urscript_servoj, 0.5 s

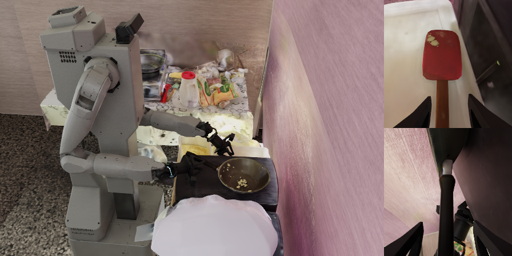R joints 26 -4 -5 115 -108 -31 -15, 461 -178 315, 86 48 -17, -24 8 -97, 54. L joints 2 3 -18 -91 10 43 -8, 615 51 203, 73 -18 -66, -22 -97 2, 40. Camera 528 -1548 1473, -7 82 -56, 100 8 0
servoj([0.4550, -0.0740, -0.0941, 2.0147, -1.8864, -0.5462, -0.2699]) # right
rq_move(103) # right
servoj([0.0262, 0.0608, -0.3088, -1.5935, 0.1688, 0.7487, -0.1413]) # left
rq_move(142) # left

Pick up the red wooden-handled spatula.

servoj([0.4427, -0.0707, -0.0883, 2.0054, -1.8822, -0.5423, -0.2762]) # right
servoj([0.0294, 0.0644, -0.3061, -1.5797, 0.1679, 0.7412, -0.1396]) # left
rq_move(144) # left
